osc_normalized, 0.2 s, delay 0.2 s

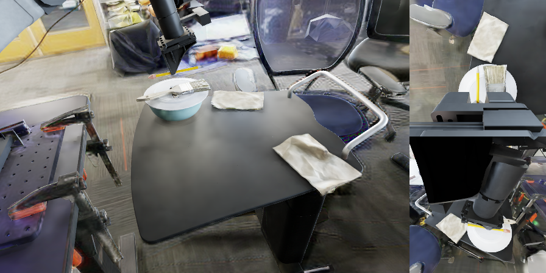R 439 269 125, 22 -3 -98, -5 -100 2, 5. Camera 338 -426 422, 20 76 -62, 95 -31 -7

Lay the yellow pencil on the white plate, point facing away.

[0.000, -0.001, 0.002, -0.002, -0.005, -0.004, 1.00]
